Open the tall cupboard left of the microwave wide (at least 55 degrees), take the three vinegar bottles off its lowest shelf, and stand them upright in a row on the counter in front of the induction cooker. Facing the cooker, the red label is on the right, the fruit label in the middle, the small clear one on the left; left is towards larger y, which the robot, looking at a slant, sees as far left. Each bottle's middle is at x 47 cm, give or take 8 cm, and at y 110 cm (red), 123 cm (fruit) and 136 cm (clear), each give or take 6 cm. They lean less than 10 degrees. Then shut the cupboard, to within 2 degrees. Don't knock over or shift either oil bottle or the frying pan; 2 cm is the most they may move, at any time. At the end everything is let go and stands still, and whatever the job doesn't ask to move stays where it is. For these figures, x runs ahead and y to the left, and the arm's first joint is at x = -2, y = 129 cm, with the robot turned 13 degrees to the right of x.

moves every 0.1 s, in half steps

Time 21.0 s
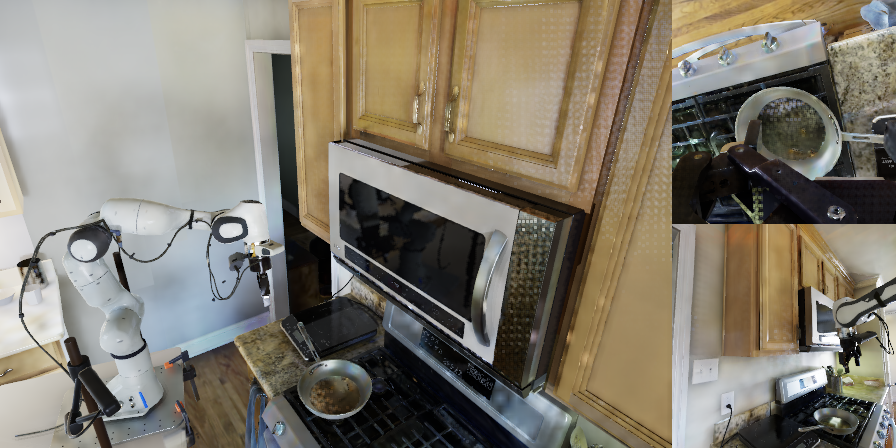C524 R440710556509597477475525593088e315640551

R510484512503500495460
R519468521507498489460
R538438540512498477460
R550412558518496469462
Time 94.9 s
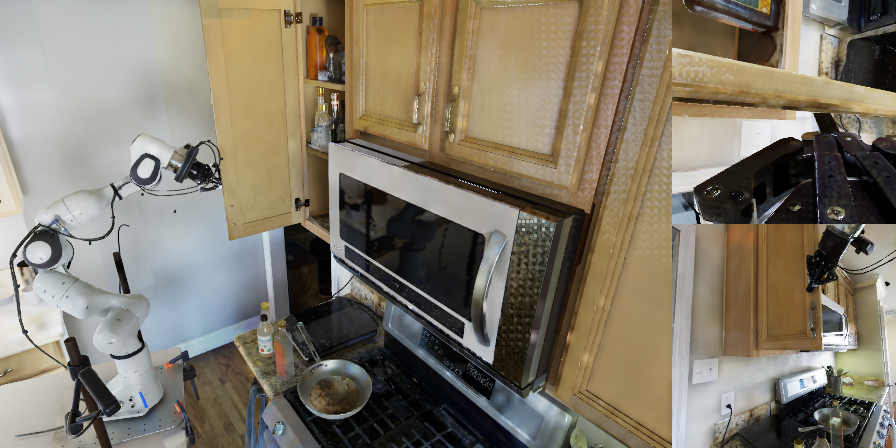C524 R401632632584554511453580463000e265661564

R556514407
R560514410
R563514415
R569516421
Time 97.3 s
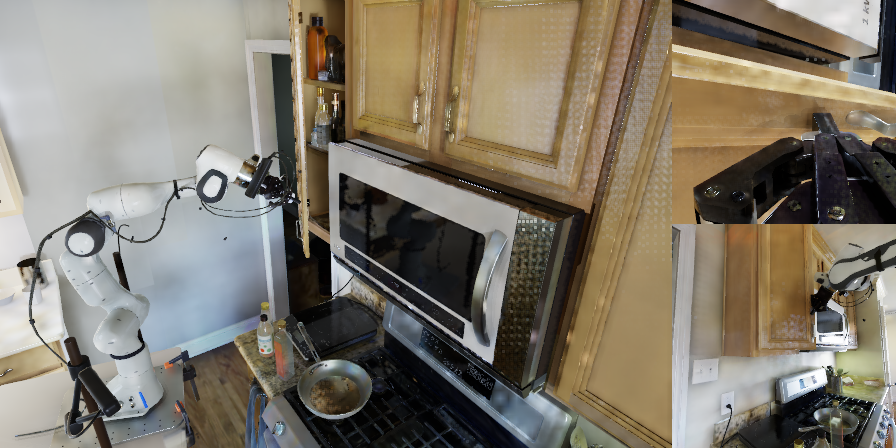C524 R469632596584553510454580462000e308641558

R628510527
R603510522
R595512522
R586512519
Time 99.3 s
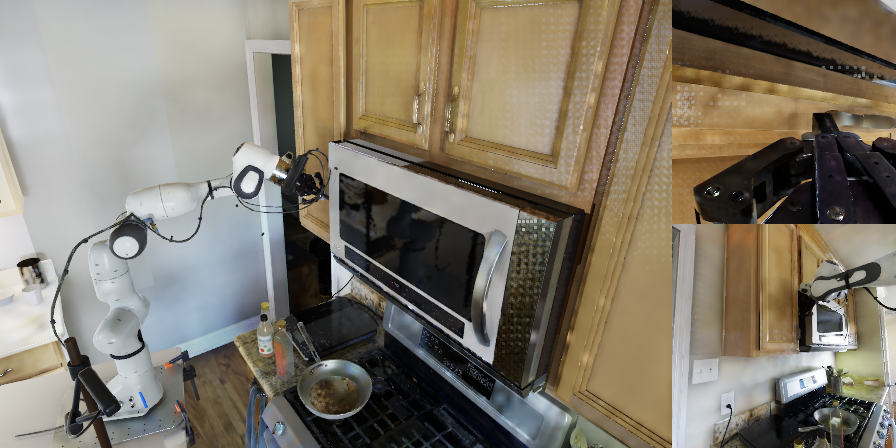C524 R496633603584554510454579461000e338642559

R511506501
hold
R496496499
R492496501
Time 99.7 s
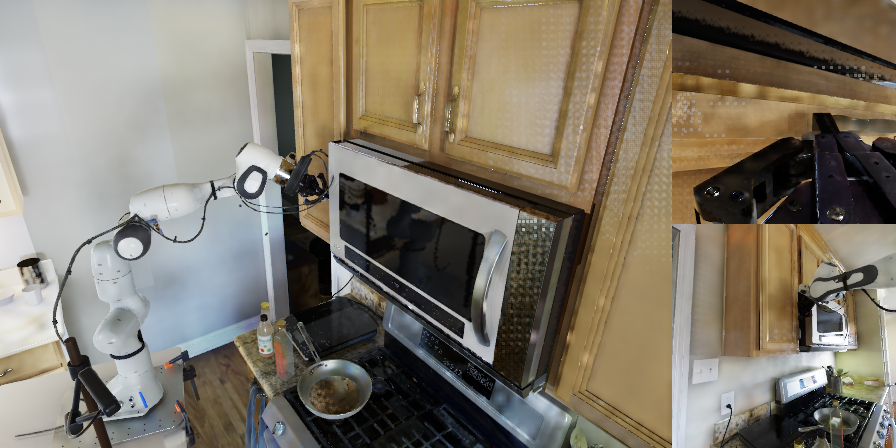C524 R498634603583555510453579461000e340643559

R492500501
R493502498
R495502497
R494502495
R494502495
R494502495
R467500494
R438498490
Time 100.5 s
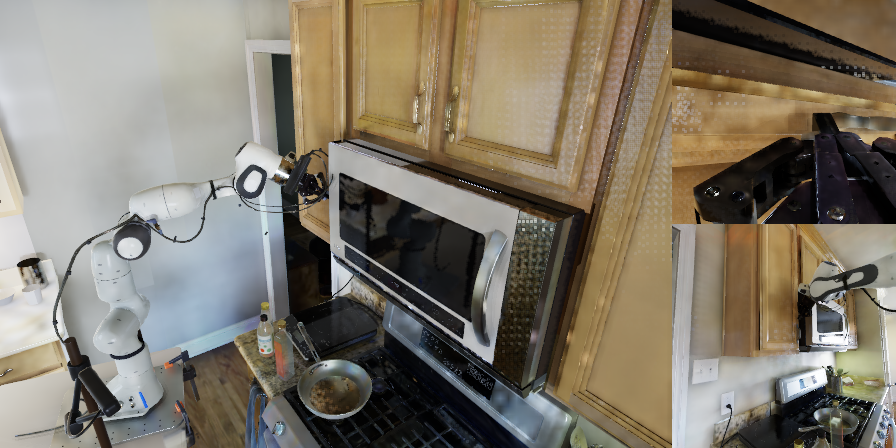C524 R497633603583554510453579461000e338643559

R412498486500502500540
R393498481502502499540
R386500479502500499540
R388502477504500499540
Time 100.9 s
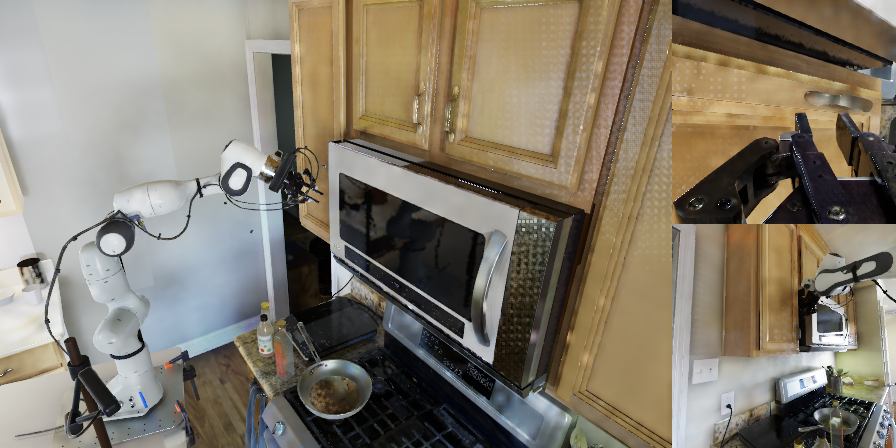C524 R484631602583555509453579461032e327640559

R416504480504498499540
R428506483502498499540
R438506488502496499539
R443506493502494499527
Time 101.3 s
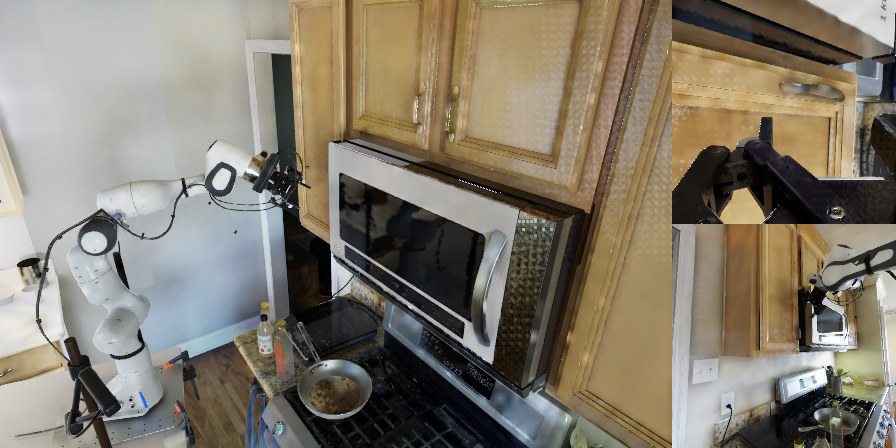C524 R473631599583555507452579462079e315640558

R455504497504494499515
R460502498502492499500
R464500499502492499500
R466500500502492499500
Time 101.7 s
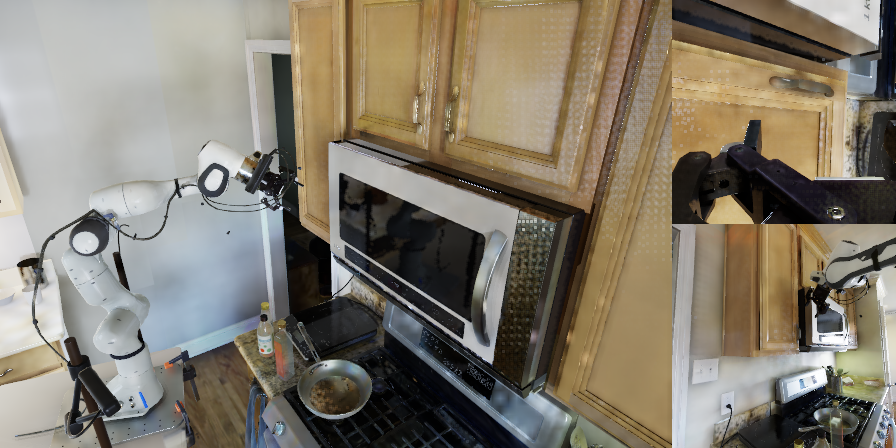C524 R468631598584554507452579462088e309640558

R469500501502492499500
R470500503502492499500
R471500503502492499500
R471500503502492499500
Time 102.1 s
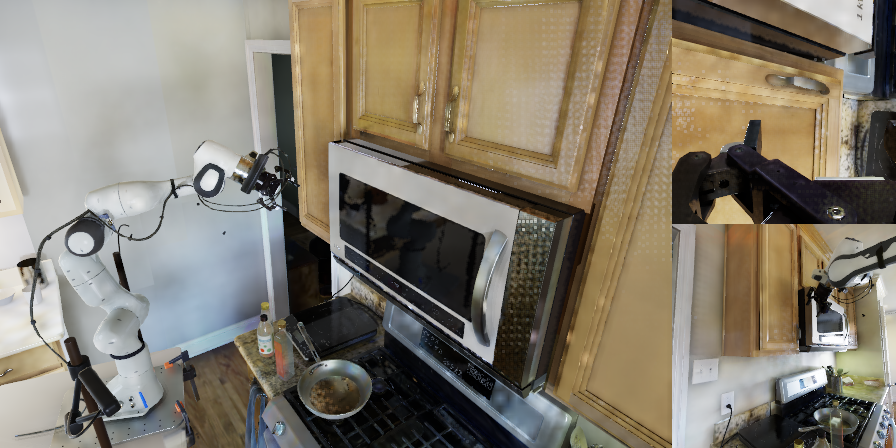C524 R465631598584554507452579462088e306641558

R473502502503492501500
R480502504503492501500
R485502505503492501500
R489502506503492501500
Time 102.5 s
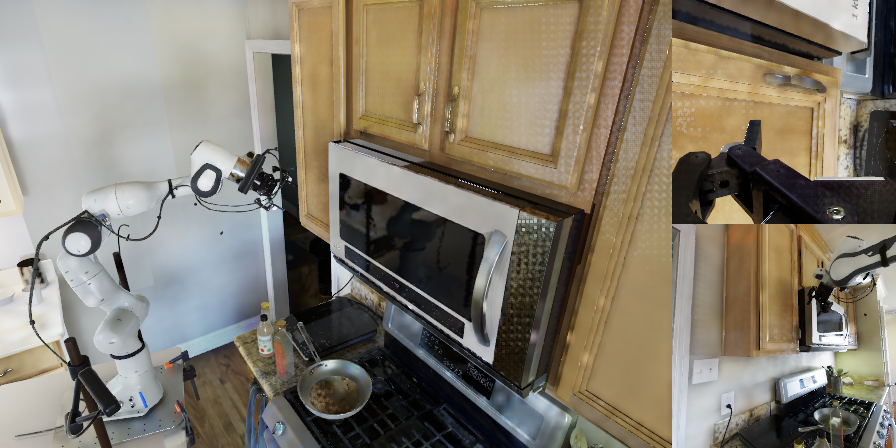C524 R463631598584554506452579463088e304641558

R491502505503492501500
R491502505503492501500
R492500507503492501500
R491500505502492499500
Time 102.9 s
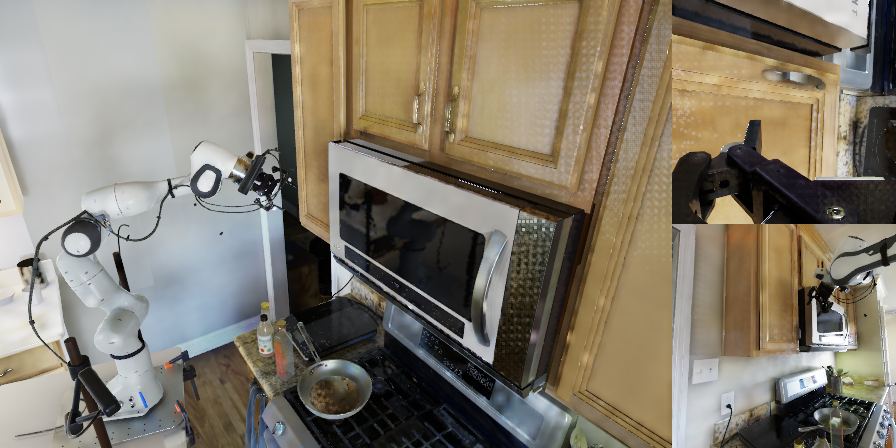C524 R463631598584554508452579462088e304641558

R495500504
R496500501
hold
R503498501
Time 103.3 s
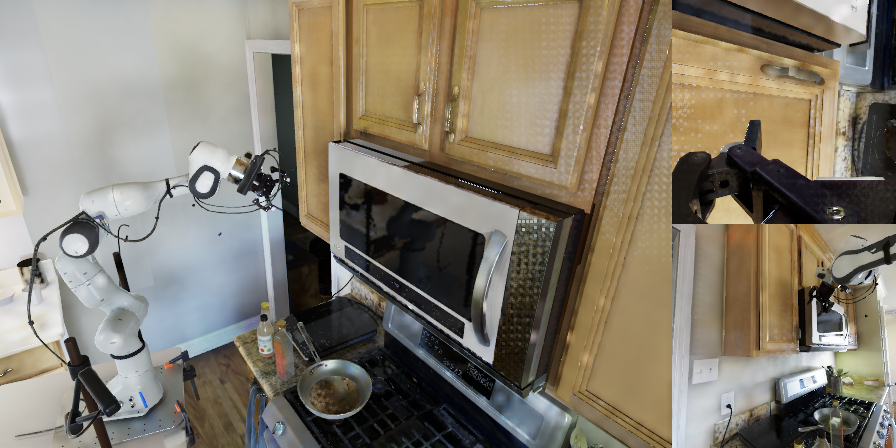C524 R462631598583555510453579462088e303641557

R505498503
R504498501
hold
hold
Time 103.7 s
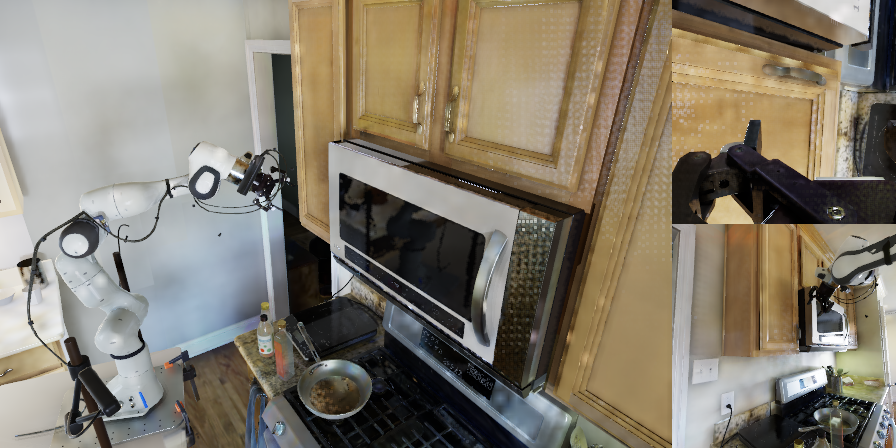C524 R462631598584554510453580462088e303641557

hold
hold
hold
hold
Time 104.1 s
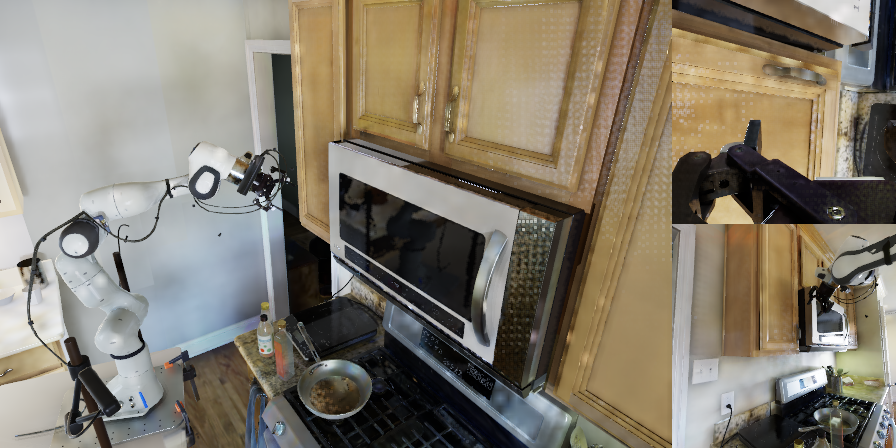C524 R462631598584554510453580462088e303641557

hold
hold
hold
hold
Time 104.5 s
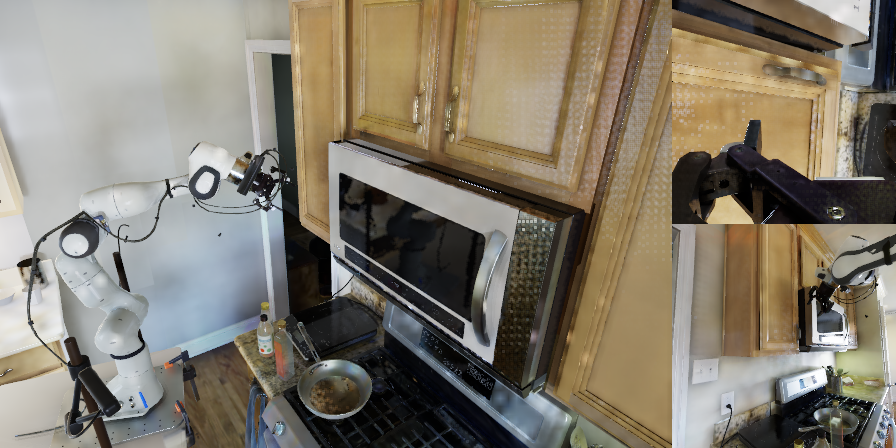C524 R462631598584554510453580462088e303641557

hold
hold
hold
hold
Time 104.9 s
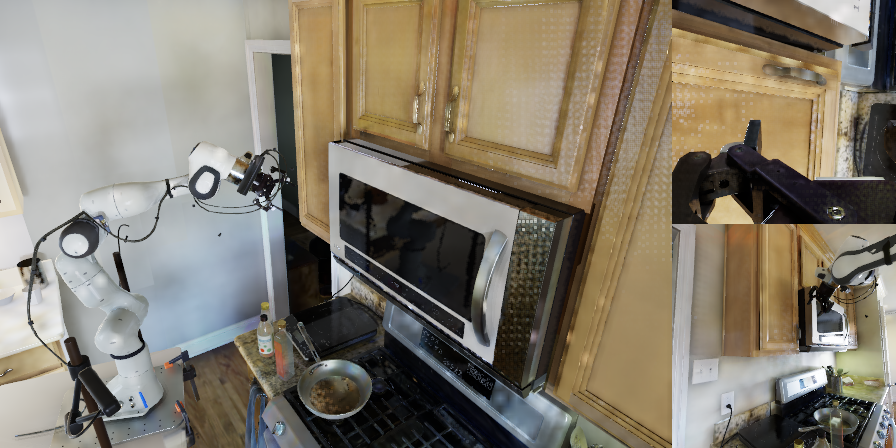C524 R462631598584554511453580462088e303641557

done
